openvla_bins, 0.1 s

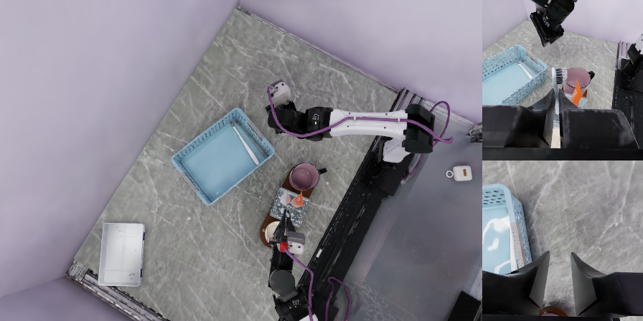R 120 -144 1152, -36 -44 83, 85 -52 9, 33. L 126 150 970, 15 -96 24, 99 15 -5, 6. Camera 1233, 1 -17 -99

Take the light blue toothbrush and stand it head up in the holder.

128 128 128 128 128 128 98 128 129 132 129 128 128 0
